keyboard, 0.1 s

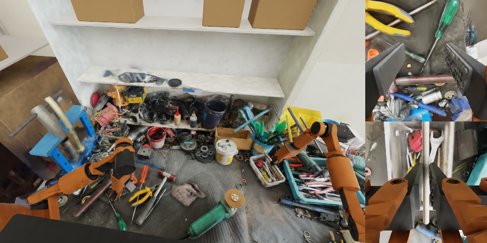R 463 764 491, -5 98 19, 97 0 25, 8. L -253 732 315, -23 97 -5, -49 -16 -86, 49. Base. Head 8 44. Camera 874, 0 69 72, 100 0 0

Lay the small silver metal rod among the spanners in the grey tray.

R> f17 s1 x8 L> x1
